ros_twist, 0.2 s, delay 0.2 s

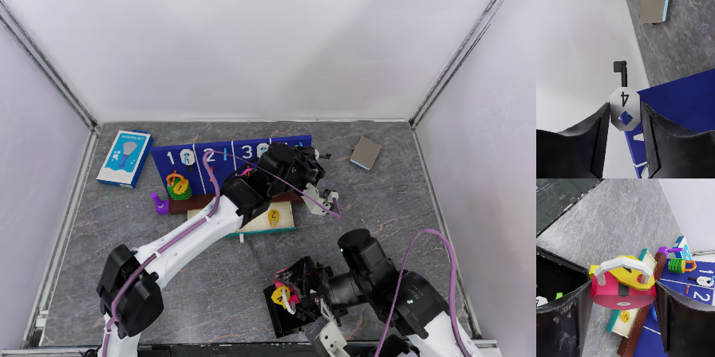R 140 -74 225, -17 87 -47, 57 47 68, 66. L 454 -141 229, 50 -76 -42, -37 25 -89, 34. Camera 56 -23 877, 47 -2 -88, -2 -100 1

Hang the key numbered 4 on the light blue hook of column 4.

right_twist: {linear: {x: 0.000, y: 0.000, z: 0.000}, angular: {x: 0.00, y: 0.00, z: 0.00}}
right_gripper: {position: 0.025}
left_twist: {linear: {x: 0.000, y: 0.003, z: 0.001}, angular: {x: 0.00, y: 0.00, z: 0.00}}
left_gripper: {position: 0.000}
